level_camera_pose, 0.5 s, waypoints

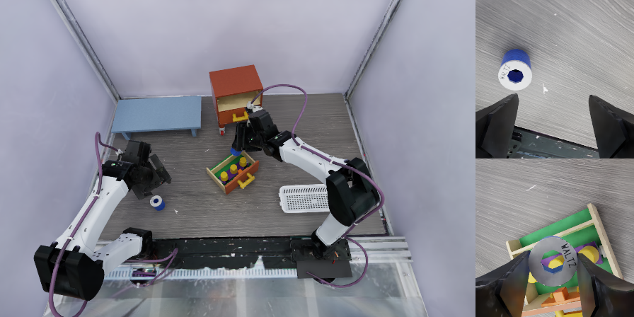R 0 781 521, -49 64 59, 87 39 30, 43. L -289 803 363, -5 92 39, 82 -19 54, 72. Camera 929, -1 86 51, 100 1 0
R500695380451564559587539530043 L428701341495592539582481554072

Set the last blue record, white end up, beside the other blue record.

R503697379475567570594499534000 L423704333480594528583500556073
